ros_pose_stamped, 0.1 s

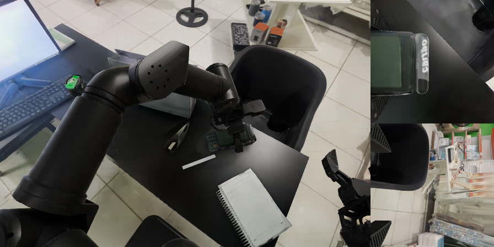R 608 -233 185, 94 20 -29, 20 -98 -1, 108. L 547 89 3, 13 -21 -97, -72 -69 5, 87. Camera 129 50 763, 42 29 -86, 58 -82 0
right_pose: {position: {x: 0.6075, y: -0.2331, z: 0.1851}, orientation: {x: -0.799, y: -0.080, z: -0.593, w: 0.063}}
right_gripper: {position: 0.1076}
left_pose: {position: {x: 0.5471, y: 0.0890, z: 0.0033}, orientation: {x: 0.914, y: -0.387, z: 0.103, w: 0.072}}
left_gripper: {position: 0.0871}

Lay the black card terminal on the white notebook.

right_pose: {position: {x: 0.6075, y: -0.2328, z: 0.1850}, orientation: {x: -0.799, y: -0.081, z: -0.593, w: 0.063}}
right_gripper: {position: 0.1078}
left_pose: {position: {x: 0.5451, y: 0.0897, z: 0.0126}, orientation: {x: 0.914, y: -0.387, z: 0.100, w: 0.072}}
left_gripper: {position: 0.0694}
